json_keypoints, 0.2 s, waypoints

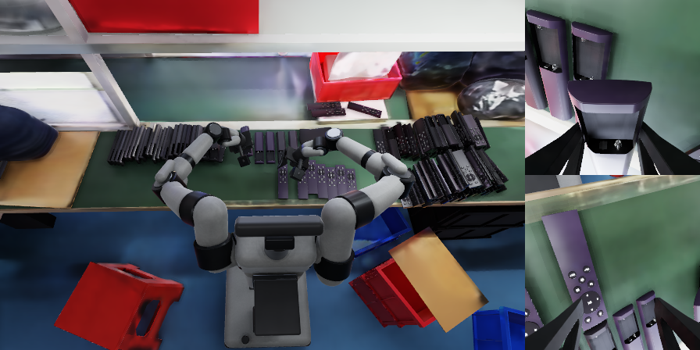R 386 -77 120, -11 51 -85, 25 84 47, 57. L 525 79 76, 25 -31 -92, -13 93 -35, 41. Camera -184 47 1194, 45 -3 -89, -4 -100 1
{"right": {"points": [400.2, -138.0, 222.4, 376.6, -109.4, 101.9, 396.3, -44.1, 138.4]}, "left": {"points": [495.4, 116.6, 186.0, 521.6, 107.7, 65.3, 529.3, 51.0, 86.6]}}

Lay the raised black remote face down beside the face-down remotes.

{"right": {"points": [402.1, -123.7, 213.1, 382.7, -113.6, 88.8, 398.4, -42.2, 116.8]}, "left": {"points": [499.6, 100.1, 167.4, 532.5, 102.2, 49.3, 535.5, 53.1, 60.0]}}
